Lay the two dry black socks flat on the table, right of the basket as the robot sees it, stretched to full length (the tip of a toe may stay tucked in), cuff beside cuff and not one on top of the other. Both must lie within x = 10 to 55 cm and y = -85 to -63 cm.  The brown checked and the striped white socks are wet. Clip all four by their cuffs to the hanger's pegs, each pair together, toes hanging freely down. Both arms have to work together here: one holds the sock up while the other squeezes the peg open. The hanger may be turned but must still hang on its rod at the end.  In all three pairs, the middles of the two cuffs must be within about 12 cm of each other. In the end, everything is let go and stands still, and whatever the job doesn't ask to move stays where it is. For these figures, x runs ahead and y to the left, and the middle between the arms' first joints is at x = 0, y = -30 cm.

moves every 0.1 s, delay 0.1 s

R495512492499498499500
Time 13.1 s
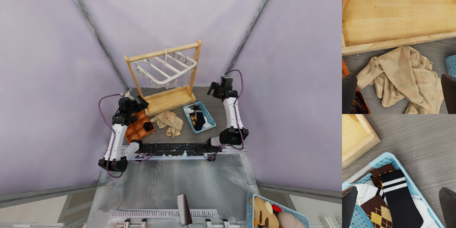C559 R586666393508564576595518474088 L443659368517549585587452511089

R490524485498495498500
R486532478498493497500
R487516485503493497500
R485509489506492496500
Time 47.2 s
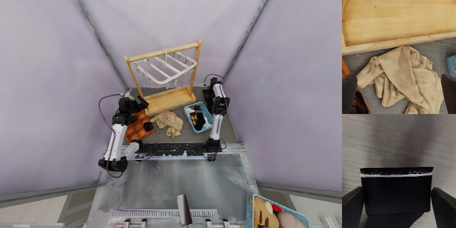C559 R598723426499595532595491530071 L443659368517550585587452511089

R497499503
R498499503
R498499503
R498499503
R498499503
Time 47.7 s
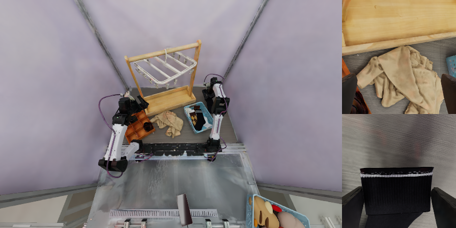C559 R598723426499595532595491530071 L443659368517550585587452511089

R498499503
R498499502
R499499502
hold
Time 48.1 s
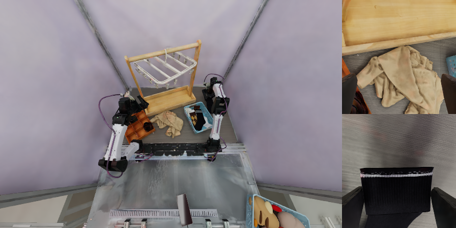C559 R598723426499595532595491528071 L443659368517550585587452511089

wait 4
R500500501501499500509
hold
hold
hold
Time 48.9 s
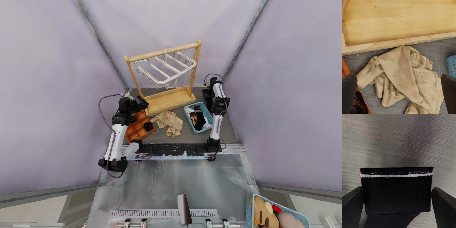C559 R597723426499594533595492528071 L443659368517550585587452511089

hold
hold
hold
R500501498
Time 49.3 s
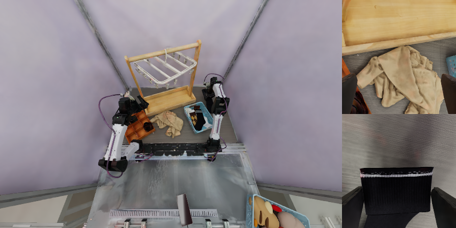C559 R597723427499594534595491528072 L443659368517550585587452511089

R500500498
hold
hold
hold
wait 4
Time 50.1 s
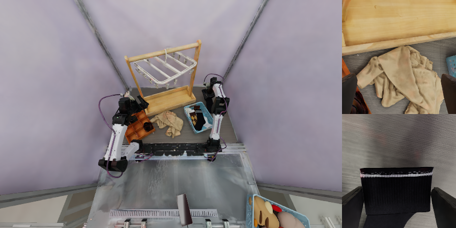C559 R597723427498594533595491529072 L443659368517550585587452511089

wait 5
R499505503500501500504
R498511508
R498516512
R497521515
R497524516499500500500
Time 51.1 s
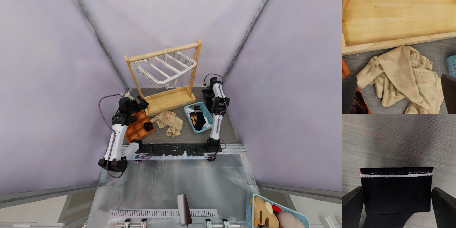C559 R597724428498594533595491529071 L443659368517550585587452511089

R497524513
R498521512498501500500
R498520509497501499500
R498518509
